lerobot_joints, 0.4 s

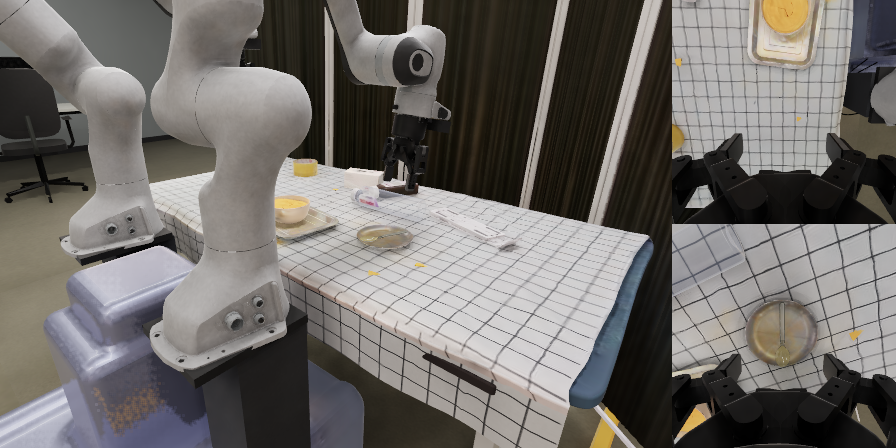R joints 11 2 -11 -140 5 132 -27, 441 -240 142, -16 5 -98, -36 -93 1, 85. L joints 0 -39 0 -153 1 113 45, 334 255 309, 0 1 -100, -100 0 0, 85. Camera -303 -744 397, 67 64 -38, 69 -73 0
{"right_j1.pos": 11.0, "right_j2.pos": 1.7, "right_j3.pos": -10.8, "right_j4.pos": -139.7, "right_j5.pos": 4.7, "right_j6.pos": 131.8, "right_j7.pos": -27.4, "right_grip.pos": 100, "left_j1.pos": 0.4, "left_j2.pos": -39.4, "left_j3.pos": 0.4, "left_j4.pos": -152.6, "left_j5.pos": 0.9, "left_j6.pos": 112.8, "left_j7.pos": 44.7, "left_grip.pos": 100}

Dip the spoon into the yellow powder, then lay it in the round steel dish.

{"done": true}
